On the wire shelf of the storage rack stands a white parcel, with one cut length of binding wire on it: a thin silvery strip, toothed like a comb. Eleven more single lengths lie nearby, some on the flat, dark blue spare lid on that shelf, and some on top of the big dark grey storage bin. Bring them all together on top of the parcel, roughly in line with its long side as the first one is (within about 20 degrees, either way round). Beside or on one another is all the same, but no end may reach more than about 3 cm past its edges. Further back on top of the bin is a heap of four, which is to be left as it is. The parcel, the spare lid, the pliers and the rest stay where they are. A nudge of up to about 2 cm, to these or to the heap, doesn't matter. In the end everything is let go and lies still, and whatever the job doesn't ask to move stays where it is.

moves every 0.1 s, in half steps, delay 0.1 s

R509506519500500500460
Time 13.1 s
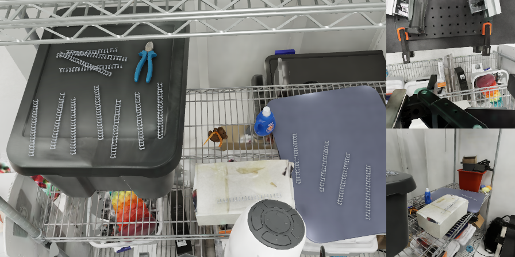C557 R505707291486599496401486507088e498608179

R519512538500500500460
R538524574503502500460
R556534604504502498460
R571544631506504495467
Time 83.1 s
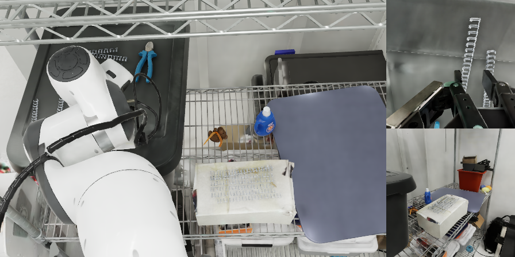C557 R439706387496596528400498492032e486614261

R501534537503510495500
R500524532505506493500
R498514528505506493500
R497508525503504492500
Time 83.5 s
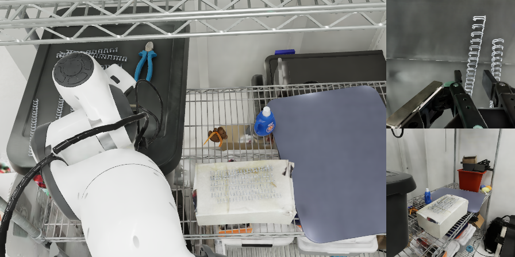C557 R440711389496596528400497495032e486617264

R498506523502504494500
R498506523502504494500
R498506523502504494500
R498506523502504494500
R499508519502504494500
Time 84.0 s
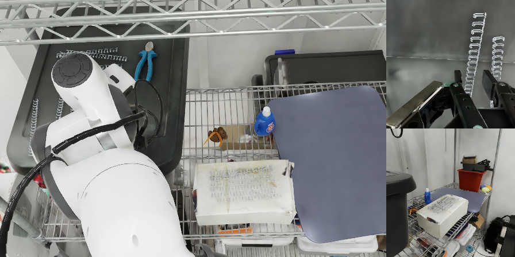C557 R440711390497596529400498496032e485617264

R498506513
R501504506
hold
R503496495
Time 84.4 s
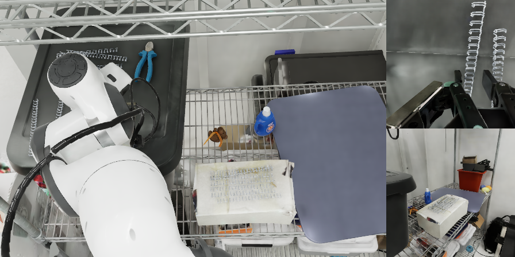C557 R439713392499595530400500497032e484619266

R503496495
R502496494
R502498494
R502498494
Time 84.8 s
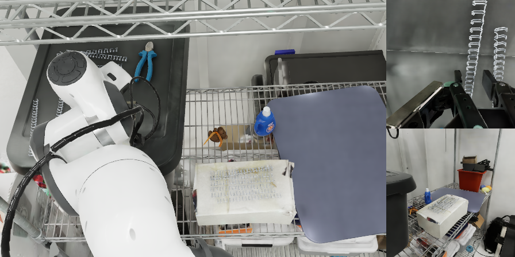C557 R439712392500596529400500498032e484619267

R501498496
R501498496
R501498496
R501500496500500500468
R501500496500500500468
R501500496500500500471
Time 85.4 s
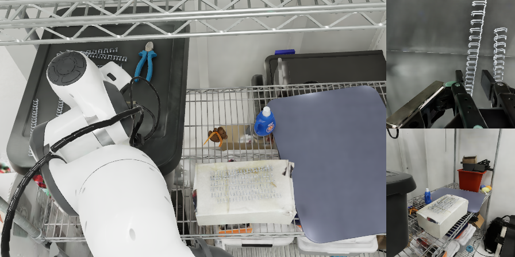C557 R439713392500596529400500497024e484619267

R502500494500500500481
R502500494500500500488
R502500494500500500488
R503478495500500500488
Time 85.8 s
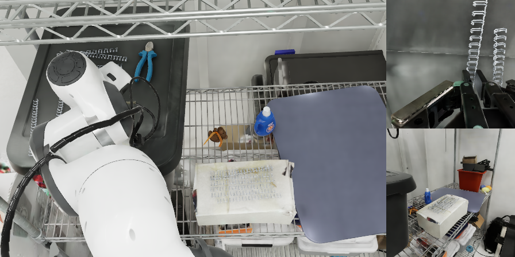C557 R439712392500596529400500497012e484619266

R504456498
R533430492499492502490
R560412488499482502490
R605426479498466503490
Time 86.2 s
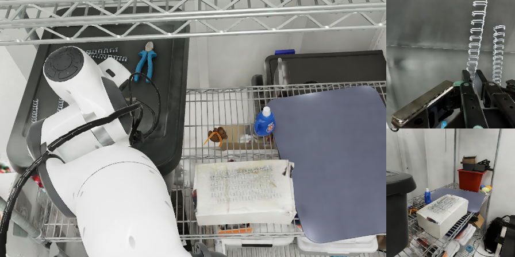C557 R441706391501595530400502497012e485617264

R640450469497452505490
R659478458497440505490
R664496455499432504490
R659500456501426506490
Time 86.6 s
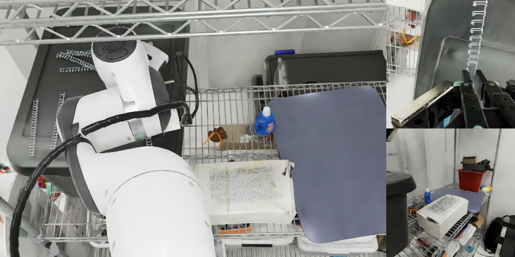C557 R463698388495596527403502475012e493611256

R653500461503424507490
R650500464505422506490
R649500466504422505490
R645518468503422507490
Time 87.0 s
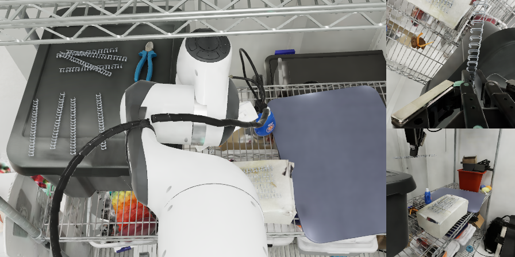C557 R490699381486597522418501442012e500608251

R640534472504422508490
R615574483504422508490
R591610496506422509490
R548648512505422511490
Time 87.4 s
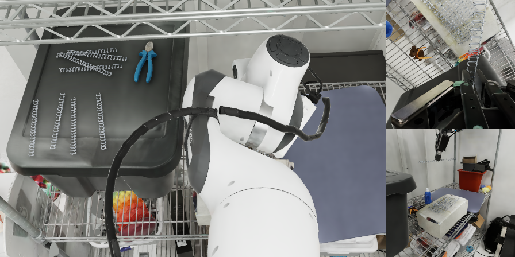C557 R513705373479597513446500416012e507609251

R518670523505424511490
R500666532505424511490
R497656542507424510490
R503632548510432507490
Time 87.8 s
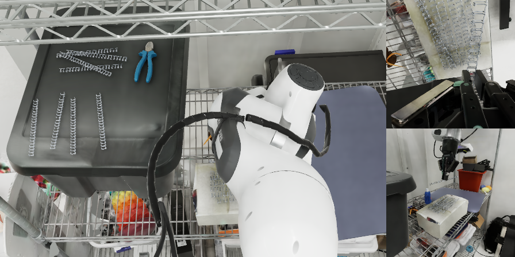C557 R517729369473596500481495402012e513616261

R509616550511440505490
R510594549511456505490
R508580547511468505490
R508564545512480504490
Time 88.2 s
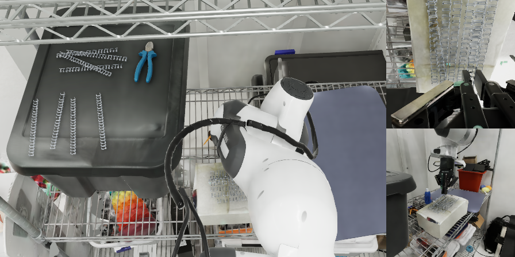C557 R517746370472596492509494401012e517625271

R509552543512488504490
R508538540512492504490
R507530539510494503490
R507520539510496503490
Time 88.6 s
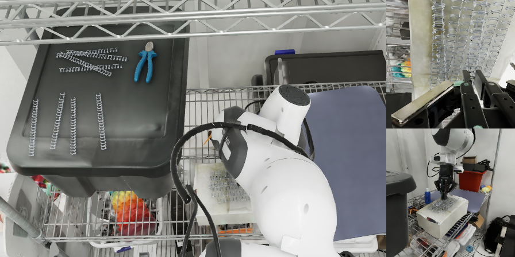C557 R517753370472596491515495401012e519629274

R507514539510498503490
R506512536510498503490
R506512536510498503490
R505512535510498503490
